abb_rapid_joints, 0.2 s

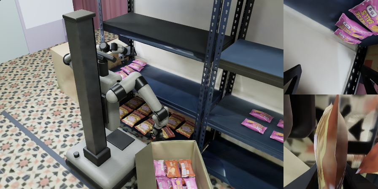R joints -17 52 -70 -85 -20 24 -32, 240 -258 137, -5 1 -100, 100 6 -5, 28. L joints 50 108 120 -141 8 -5 -77, 393 148 755, 77 1 -64, -32 87 -37, 89. Camera -892 -1052 1592, 63 53 -56, 65 -76 0
T_ROB_R: MoveAbsJ [-16.9,51.6,-70.0,-84.7,-20.2,24.5,-31.8], vmax, fine, tool0;
T_ROB_R: g_MoveTo 28.0;
T_ROB_L: MoveAbsJ [49.6,108.4,119.6,-141.2,8.2,-4.8,-77.3], vmax, fine, tool0;
T_ROB_L: g_MoveTo 89.2;

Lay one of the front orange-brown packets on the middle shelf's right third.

T_ROB_R: MoveAbsJ [-17.2,51.7,-70.3,-85.1,-20.2,25.5,-31.9], vmax, fine, tool0;
T_ROB_R: g_MoveTo 24.5;
